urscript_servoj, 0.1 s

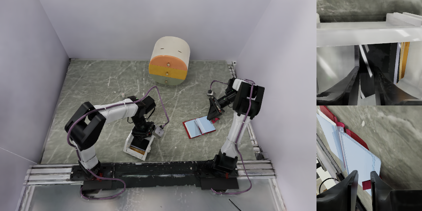R joints -18 137 94 -86 -39 -50, 291 -312 20, -25 76 -61, 18 -58 -80, 18. L joints -45 102 65 -56 28 66, 161 70 41, -37 -30 -88, -89 39 24, 16. Camera -175 35 938, 51 -5 -86, -3 -100 4
servoj([-0.3212, 2.3877, 1.6399, -1.4937, -0.6882, -0.8724]) # right
rq_move(204) # right
servoj([-0.7895, 1.7869, 1.1353, -0.9761, 0.4841, 1.1542]) # left
rq_move(211) # left

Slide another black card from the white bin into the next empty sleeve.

rq_move(201) # right
servoj([-0.8057, 1.7528, 1.1629, -1.0448, 0.4677, 1.1539]) # left
rq_move(255) # left
